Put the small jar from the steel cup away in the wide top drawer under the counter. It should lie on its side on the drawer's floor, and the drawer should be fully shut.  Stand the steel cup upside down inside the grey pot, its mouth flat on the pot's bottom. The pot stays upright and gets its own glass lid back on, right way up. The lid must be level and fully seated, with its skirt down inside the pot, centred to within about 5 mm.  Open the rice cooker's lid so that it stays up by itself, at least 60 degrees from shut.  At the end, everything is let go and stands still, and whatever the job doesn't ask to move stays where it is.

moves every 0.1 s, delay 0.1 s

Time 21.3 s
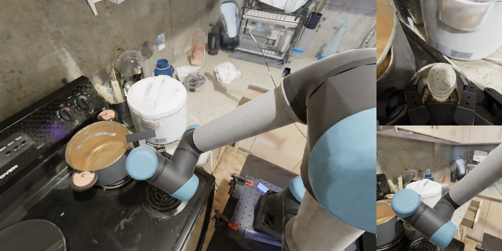C547 R458649353484577562597500525055

R501500500500500500460
R500500500500500500460
R500500500500500500460
R500500500500500500460
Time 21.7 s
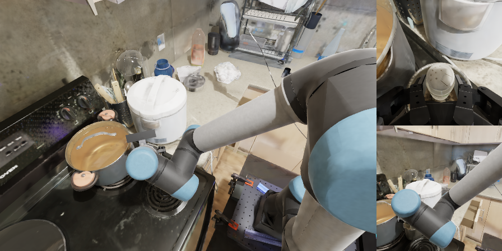C547 R458649353484577562597500525043

R500500500500500500460
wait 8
R501475498
R501451496
R500432495
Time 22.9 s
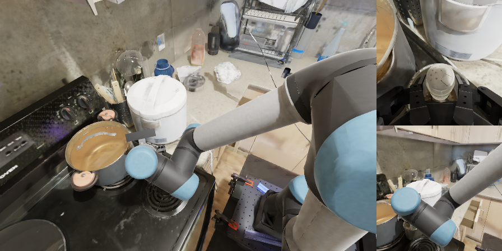C547 R459644352484577562597499525043

R500433496
R504445497499502501490
R509457498498503501490
R521460498496508501490
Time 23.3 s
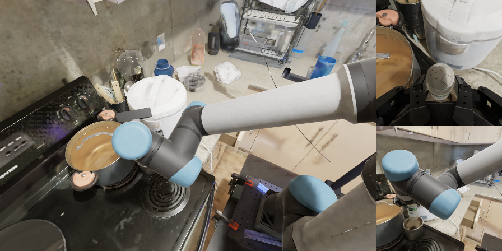C547 R460623351485577562597500524043

R532453499494512500490
R541448499492516501490
R545449499491517501490
R547451498491517501490
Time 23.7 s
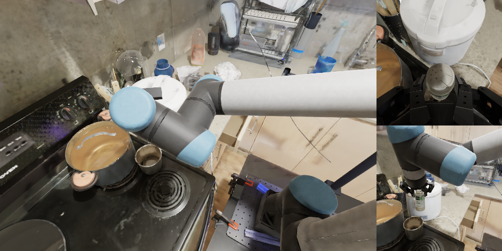C547 R470609351493582558599500512043

R548453498491518501490
R530470499495511501490
R513486500498505501490
R500498500
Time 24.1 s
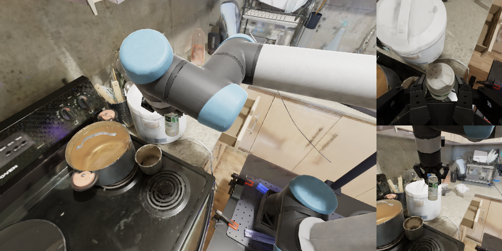C547 R486593350504587549600501490042

hold
R499498500
R499498500
hold
hold
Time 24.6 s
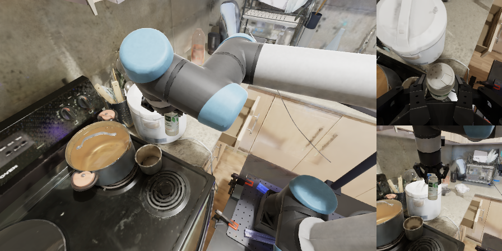C547 R486593350503587549600501490043

hold
R502503506501503500490
R507512523501510501490
R516526548502520502490
R528540571503529503490
R545551587505538504490
